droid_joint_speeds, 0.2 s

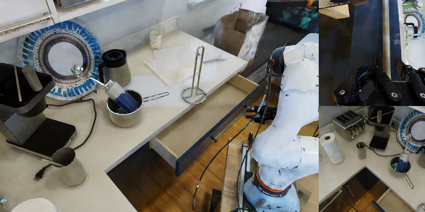R joints -79 44 -32 -124 72 75 -73, 82 -409 -71, 97 14 -22, 23 -12 97, 38. Camera 295 501 824, 22 -65 -72, -95 -32 0

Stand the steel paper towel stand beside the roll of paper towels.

[-0.05, 0.01, -0.01, 0.05, -0.04, -0.03, 0.02, 0.57]
